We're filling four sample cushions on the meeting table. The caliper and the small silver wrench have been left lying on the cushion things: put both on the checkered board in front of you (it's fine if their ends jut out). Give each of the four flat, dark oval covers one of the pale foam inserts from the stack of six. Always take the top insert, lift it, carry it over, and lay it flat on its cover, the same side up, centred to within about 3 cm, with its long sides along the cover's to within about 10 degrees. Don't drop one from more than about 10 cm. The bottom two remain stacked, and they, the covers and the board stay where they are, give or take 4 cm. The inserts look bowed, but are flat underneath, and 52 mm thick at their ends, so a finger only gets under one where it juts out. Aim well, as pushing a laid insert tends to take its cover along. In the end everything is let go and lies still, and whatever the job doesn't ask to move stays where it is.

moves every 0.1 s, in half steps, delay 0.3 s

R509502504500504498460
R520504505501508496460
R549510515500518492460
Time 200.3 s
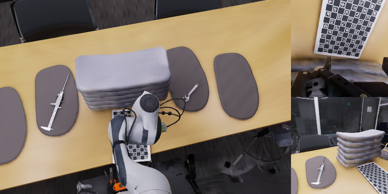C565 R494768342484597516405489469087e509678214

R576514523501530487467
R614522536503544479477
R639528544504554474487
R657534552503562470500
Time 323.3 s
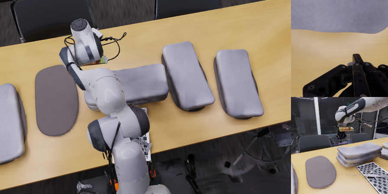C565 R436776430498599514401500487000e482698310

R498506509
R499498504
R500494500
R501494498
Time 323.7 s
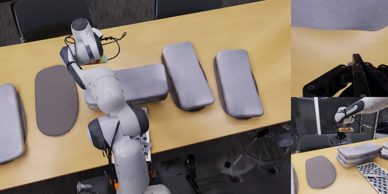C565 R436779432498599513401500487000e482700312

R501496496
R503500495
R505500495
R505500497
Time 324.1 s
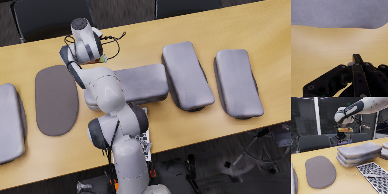C565 R435778432498599514401499487000e481701312

R505500497
R505500497
R505500497
R505500497
R505500497
R505500497
R505498497
R505498497
R503498497
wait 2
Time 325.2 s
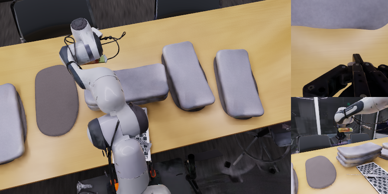C565 R435778432498599513401500487000e481701312

hold
hold
R499500504
R499500504
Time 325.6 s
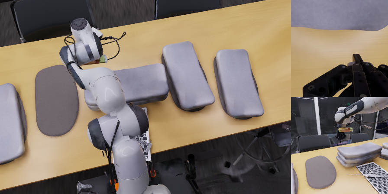C565 R436778431499599513401500487000e482700311

R497510505
R497520505
R495546505
R496570507
R493584504
R492592502
R490572484500496500500
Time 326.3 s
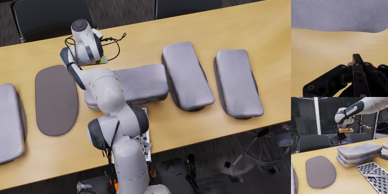C565 R436782431499599513401500487000e482701312

R489548464500494500500
R489522445502488500500
R489504429502486500500
R491492414502482500500
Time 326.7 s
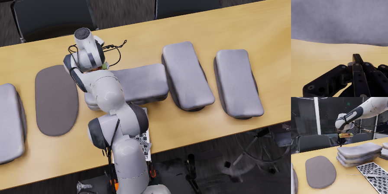C565 R436794429498599513401500485000e482700311

R494488407500480502500
R494490401500480502500
R494494399499480502500
R494496401499480502500
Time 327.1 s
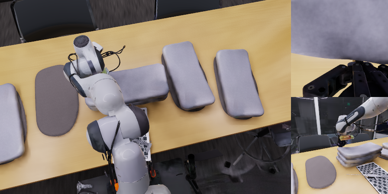C565 R434795421498599514402501479000e482695307

R493496403499482502500
R493496421499484504500
R493496438499488504500
R486486460500492500500
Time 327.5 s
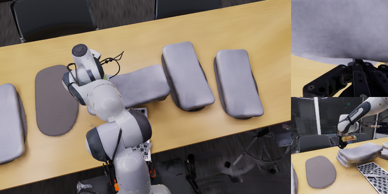C565 R434794408498599514405502470000e484687299

R476476479503496495500
R455454494508498482500
R439436503515502470500
R431446527528498462540
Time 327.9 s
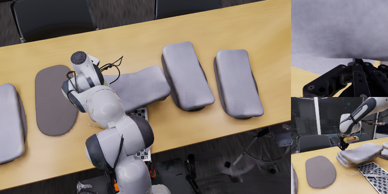C565 R434794401499599514406503466000e484683293

R430460552538492460540
R448488558540488455540
R464514554542488453540
R477526516535496442540
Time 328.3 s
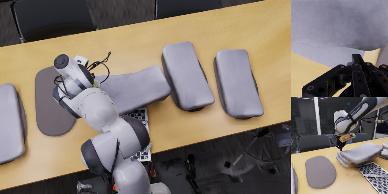C565 R426786401514595527410524464012e480683291

R486526477529504435540
R488516441526510430540
R485506423526514428539
R487502415527514427530
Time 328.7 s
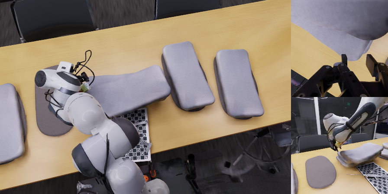C565 R425789402538581544423554466048e472685290

R489504412529512427521
R490506408532510428512
R489510404532508428500
R488512400532506428500
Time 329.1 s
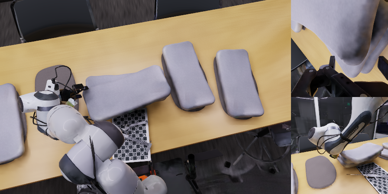C565 R426789386566556550448582476085e460690286

R485512397532504430500
R482510420529502443500
R479508441524502457500
R481504474517502475500
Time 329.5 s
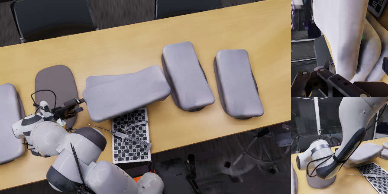C565 R428790368582521553482598490087e448697282

R483500496512504489500
R481498507507504496500
R482496509506504501500
R479500505
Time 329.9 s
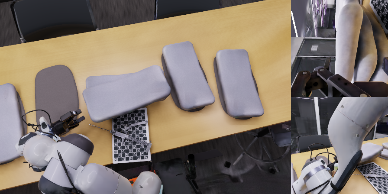C565 R428792360583501555500600498087e440704279

R480502503
R482506500
R485506499
R489506498
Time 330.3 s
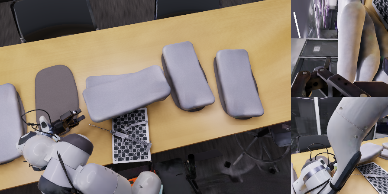C565 R427790361584500554500600500087e439705280

R495504497
hold
hold
R503498497
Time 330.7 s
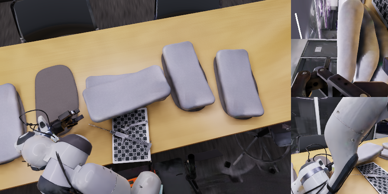C565 R425791361584499554501600501087e438707280

R503498497
R503498497
R503498497
R503498497
R503498497
R503498497
R503498497
R504498499
R504498499
R504500499
R504500499
R504502501
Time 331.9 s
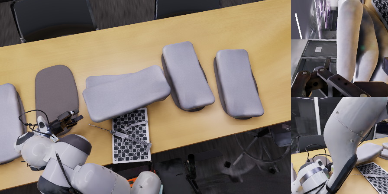C565 R425791361584499554500600501087e437708280

R504502501
hold
hold
hold
hold
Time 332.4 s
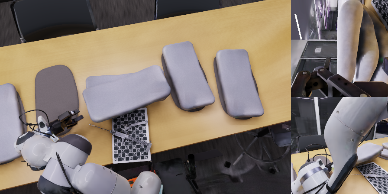C565 R426791361585499553500600501087e438707280

hold
R507500504
R516502506
R540502511
R558502519
R572502524
R579498528500494500500
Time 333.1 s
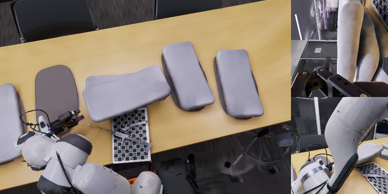C565 R427791361585499553501600500087e439706281

R566496527500492500500
R551494523500492500500
R527494516500494500460
R509496512500494500460
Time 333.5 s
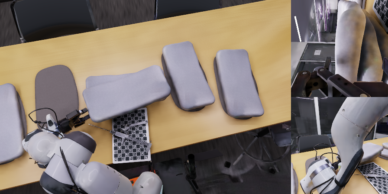C565 R438792363585499552501600500087e442703282

R499496513500494502460
R497498513502494501460
R495498514502494500460
R495498514502494500460
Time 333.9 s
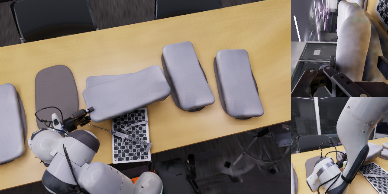C565 R442791363585500553500600499065e445700282

R497498513502496500460
R496498509502496500460
R495498505502498500460
R496498501
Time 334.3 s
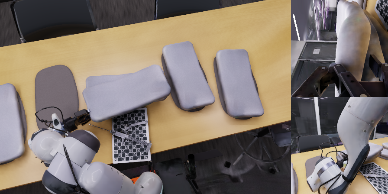C565 R442792364584500554500600499049e445700282

R496498499
hold
hold
hold
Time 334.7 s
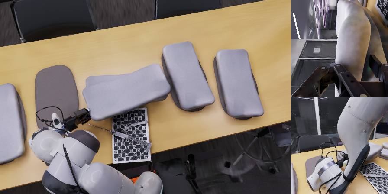C565 R442791365584500555500600500049e445700282

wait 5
R502492500
R502484500
R500462500
R500440498
R500420498
R501410496
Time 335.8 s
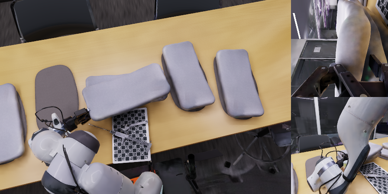C565 R442791365584500555500600500049e445699281

R503422495
R504438493
R507462494495498495490
R505478495497498495490
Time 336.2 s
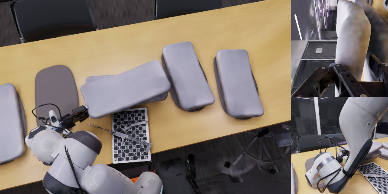C565 R441781366584500554499600502049e448695279

R505486495497498495490
R503490495497500495490
R501490498
R501488498
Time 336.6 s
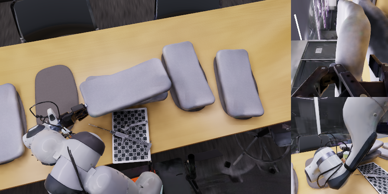C565 R441778365584501554498600501049e450692278

R500488498
R500490498
R500494498
hold
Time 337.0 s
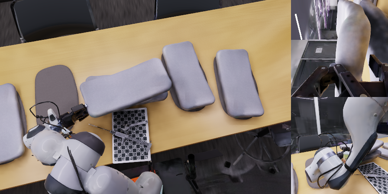C565 R442777365584500554500600500049e450692278

hold
hold
hold
hold
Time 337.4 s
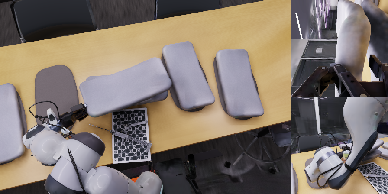C565 R442776365584499555501600500049e451692277

hold
R496500501500496500490
R492500500500492500490
R479500497500482500490
R468502494498474500490
R452504489497460503490
R441506486495450503490
R434504481495444503490
R431504478495440503490
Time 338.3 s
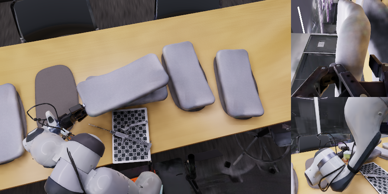C565 R438775365578497563503600500049e452690275

R432506475495440503490
R432506475495438505490
R432508474495438505490
R431508472497438505490
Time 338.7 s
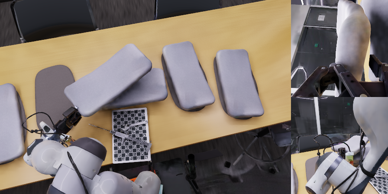C565 R426775363557497582506600499049e455685270

R431510470497440505490
R428512468497440505490
R430516468493440506490
R432520467489442507490
